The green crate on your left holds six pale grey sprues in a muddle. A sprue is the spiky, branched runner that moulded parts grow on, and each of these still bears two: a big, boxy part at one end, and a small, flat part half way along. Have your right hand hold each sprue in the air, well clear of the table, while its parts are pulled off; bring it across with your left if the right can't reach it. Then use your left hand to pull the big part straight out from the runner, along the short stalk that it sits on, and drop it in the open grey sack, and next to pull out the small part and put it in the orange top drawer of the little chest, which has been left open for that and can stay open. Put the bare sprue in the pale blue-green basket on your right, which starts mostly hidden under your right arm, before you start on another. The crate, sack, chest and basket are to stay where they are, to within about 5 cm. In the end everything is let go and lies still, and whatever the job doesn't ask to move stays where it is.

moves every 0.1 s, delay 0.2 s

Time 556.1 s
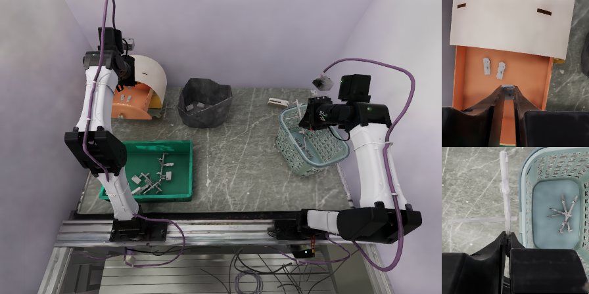C559 R585643363474578557595510530006 L416649410482573566598517509013

R568554486466494474495 L483528506500498506490
R547560489471495482495 L485513503501497505490
R533561493477495488495 L485505502502497505490
R520561494482496494495 L486498500502497504490
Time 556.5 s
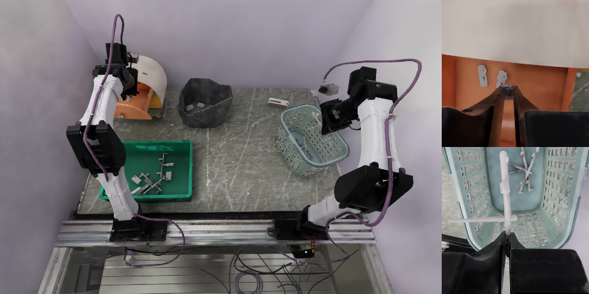C559 R604654361492594534595496532006 L415661412481575564598519507013

R513560498487497497495 L485495500502497504490
R510558501491498498495 L486494499501496504490
R508556502493499499495 L486493498501497504490
R507554503494499499495 L487493498501497504490
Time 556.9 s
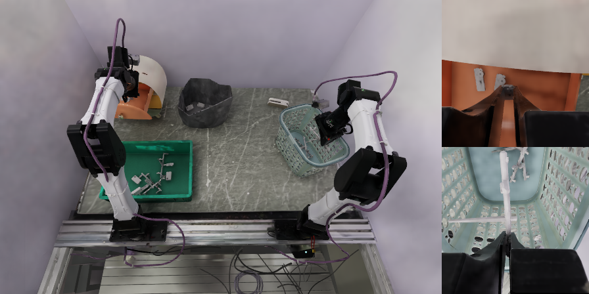C559 R608672359496599516594498535006 L414663412481574564598520507013

R507553503495499499495 L487493498501497504490
R506549500495499499495 L488494498501497504490
R504545495495499499495 L491494499501498503490
R503536493494499499495 L496494500
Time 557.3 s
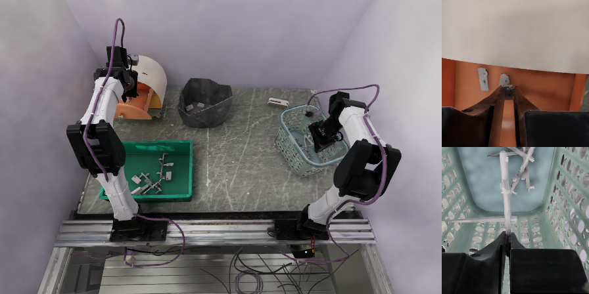C559 R609686359496599513594500535006 L412663412478574564597521508013

R503530491494499500495 L499495500
R503522493494499500495 L501495500
R503517493494499500495 L501495500
R503513493494499499495 L501496500
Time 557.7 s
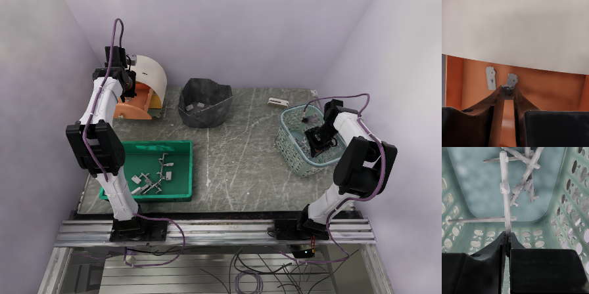C559 R609693359496599512594500535006 L411662412476573564597523509013

R503512492494499499495 L501496500
R503512492494499499495 L501496500
R503512491494499500495 L501496500
R502511491494499500495 L501496500
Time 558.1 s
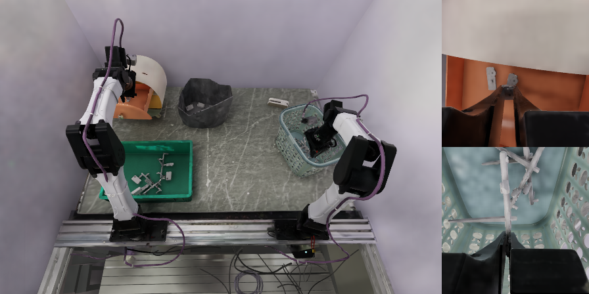C559 R609694359496599512594500535006 L411662412476573564597523509013

R502507493496499500495 L501497500
R501502496 L501497500
R500499498 L501498500
R500499498
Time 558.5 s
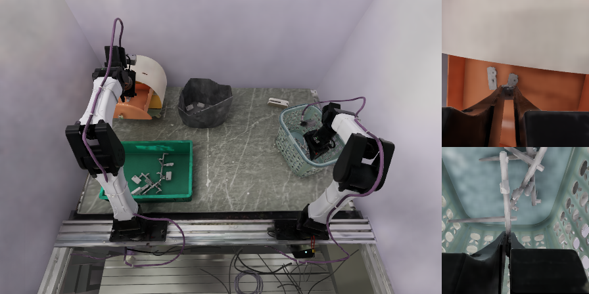C559 R609697357496600507593501536006 L411662412476573564597523509013

R499499498
R499499498
R499499498
hold
hold
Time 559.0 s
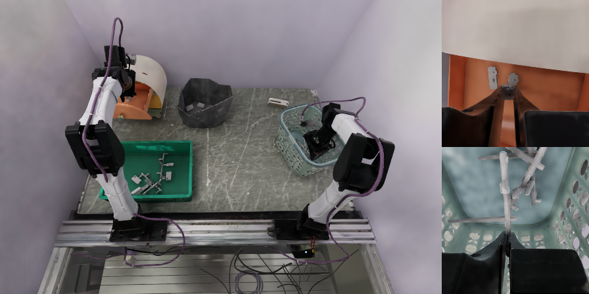C559 R609697357496600507593501536006 L411661412476573564597523510013

hold
hold
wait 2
R500499501500500500533 L500500500500499500533
R500499501500500500533 L500500500500499500533
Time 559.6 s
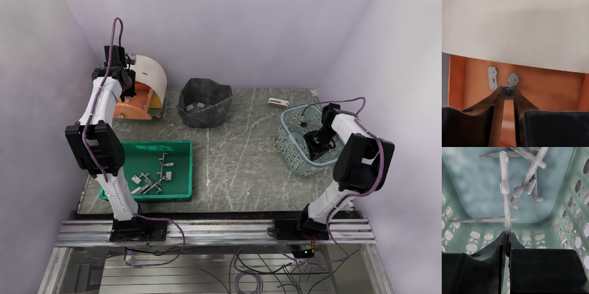C559 R609697357496600506593502536006 L411661412476573564597523510013

R500499501500500500528 L500501500500500500530
hold
R501499502
R501499502
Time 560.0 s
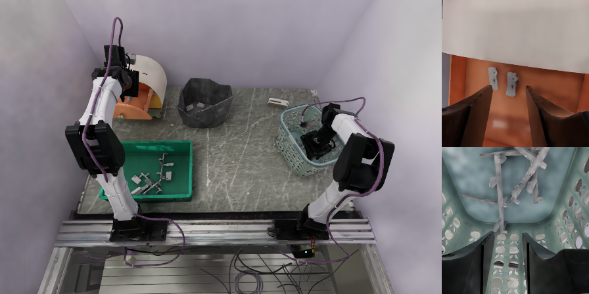C559 R609697356496600506593502536038 L411661412476573564597523510045

R501499502
R500490501 L501494498
R500482501 L501486496
R501474501 L502479493499500500500
R501469503 L503475489
R500463501 L506475485497502498500
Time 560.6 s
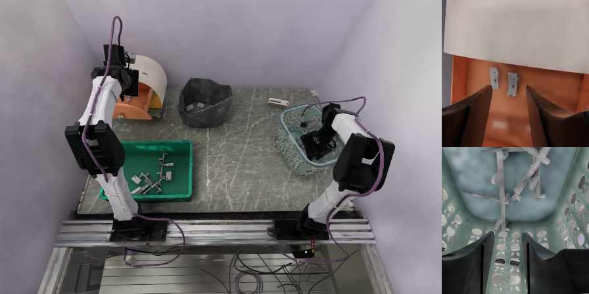C559 R609696356495600504593503536038 L410659412476572565597523510045

R500459499 L509477482495504497500
R500450498503500499500 L515472479497510494500
R499444497504500499500 L521468478499516491500
R493437499509498499500 L529465472502527486500
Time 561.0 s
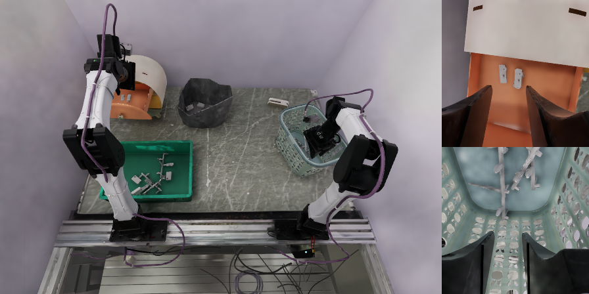C559 R609687357495600505593502536038 L411649411477570567597523510045

R486432499512496500500 L535458468506535481500
R468434500515491503500 L525460465508535481500
R451438502517486506500 L518463464509532481500
R428451501516478510500 L510477472507523486500
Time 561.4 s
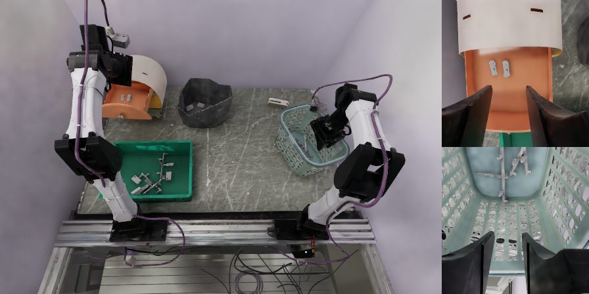C559 R609670357498599514593497536038 L417636405500568574599511490045

R414461499515473512500 L507490481503517490500
R407467500515471514500 L509503490499512493500
R405469502515471515500 L510513495496509495500
R403474504515472517500 L509514497495506496500
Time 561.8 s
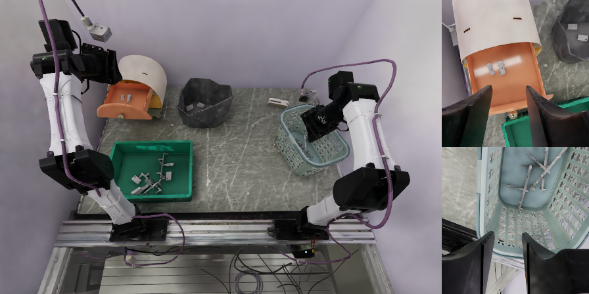C559 R590656357488596526583495555038 L416624397519557580597503474045

R401477508515472518500 L506514498495504496500
R399486509514473520500 L505515498495504496500
R397491509513473521500 L505514498495503496500
R396499507510472522500 L504514498495503497500
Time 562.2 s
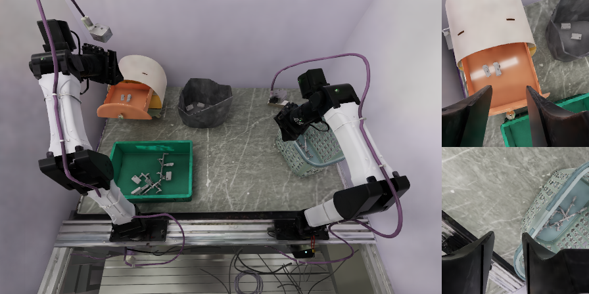C559 R562651356468591528561497579038 L418624396523557579596502470045

R396509505507472521500 L502513499496502498500
R395513505505471520500 L500512501496501499500
R394513505505471520500 L499510502497500499500
R394513506505474519500 L498506502
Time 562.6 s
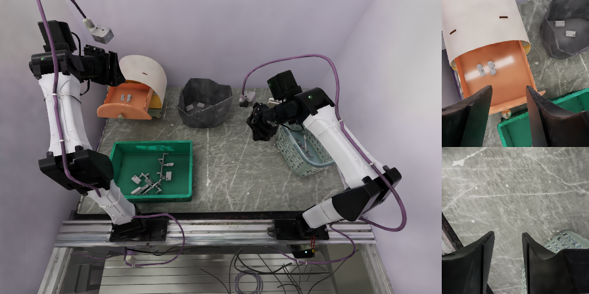C559 R530652355445581521533498594038 L419626395527558577595499468045

R396512506506477519500 L499502502
R398515507507482517500
R400518508507486516500
R403524506505490514500
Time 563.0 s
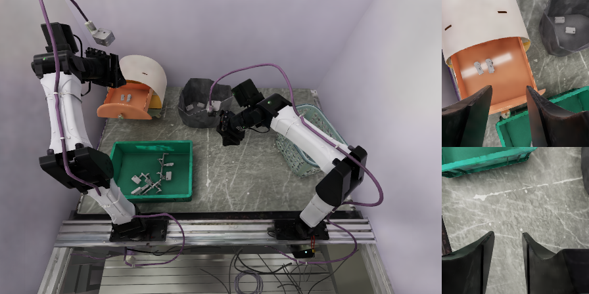C559 R503662355434575506510501599038 L419628396527559576595498468045

R405529504503493512500
R409533501502495511500
R412534500501497509500
R420532500501498508500
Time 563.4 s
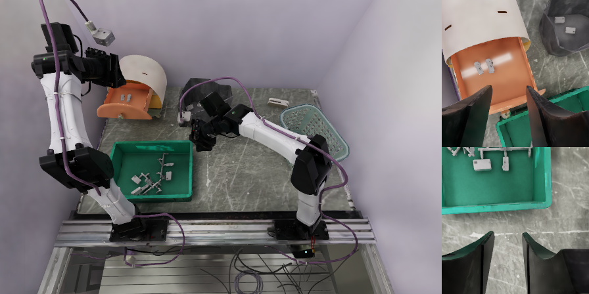C559 R482673354431572500500500600038 L419628396527559576595498468045

R427528501502498508500
R441528500501499506500
R452527498500499505500
R466516499500500505500
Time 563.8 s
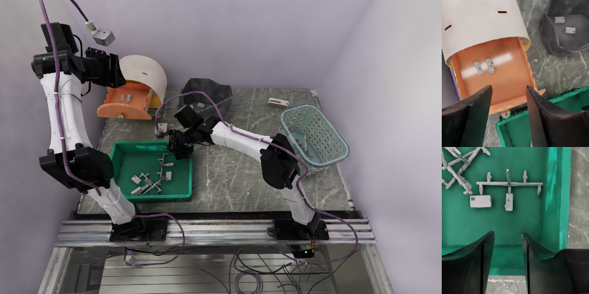C559 R459689353430572496495502600038 L419628396527559576595498468045

R476504499501500505500
R483494500501500506500
R483488502502500507500
R484489501502500506500
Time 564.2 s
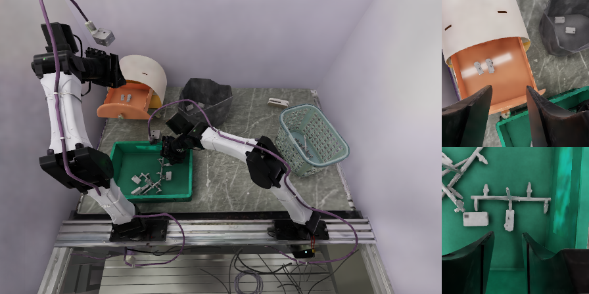C559 R455696352431573494495503600038 L419628396527559576595498468045

R484489501502500506500
R485491500502500506500
R490497499501500504500
R495502498
